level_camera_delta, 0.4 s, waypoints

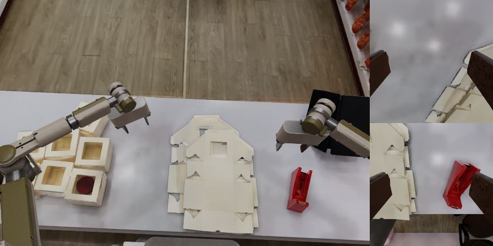R 405 1019 440, -1 100 1, 100 1 -5, 84. L -186 1126 581, 11 99 6, 91 -12 39, 84. Camera 1284, 1 88 47, 100 -2 0

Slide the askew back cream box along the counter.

R500500500500500500501 L274519585496438475499
